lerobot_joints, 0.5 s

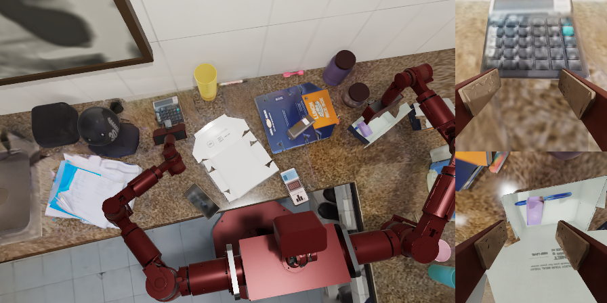R joints 26 56 -29 -49 110 92 -10, 474 -526 137, -15 -7 -99, 35 -94 1, 55. L joints 3 57 9 -87 -36 58 -78, 632 357 18, 65 4 -76, 7 -100 0, 67. Camera 164 163 1345, 22 -4 -98, -17 -99 0
{"right_j1.pos": 25.8, "right_j2.pos": 56.0, "right_j3.pos": -29.0, "right_j4.pos": -49.4, "right_j5.pos": 110.4, "right_j6.pos": 91.9, "right_j7.pos": -9.7, "right_grip.pos": 75, "left_j1.pos": 3.2, "left_j2.pos": 56.9, "left_j3.pos": 8.7, "left_j4.pos": -86.7, "left_j5.pos": -36.5, "left_j6.pos": 57.6, "left_j7.pos": -78.3, "left_grip.pos": 90}

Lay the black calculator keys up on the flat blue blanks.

{"right_j1.pos": 25.1, "right_j2.pos": 55.7, "right_j3.pos": -29.0, "right_j4.pos": -48.9, "right_j5.pos": 110.5, "right_j6.pos": 91.8, "right_j7.pos": -10.1, "right_grip.pos": 75, "left_j1.pos": 2.7, "left_j2.pos": 57.0, "left_j3.pos": 9.1, "left_j4.pos": -84.6, "left_j5.pos": -37.9, "left_j6.pos": 55.3, "left_j7.pos": -76.1, "left_grip.pos": 90}
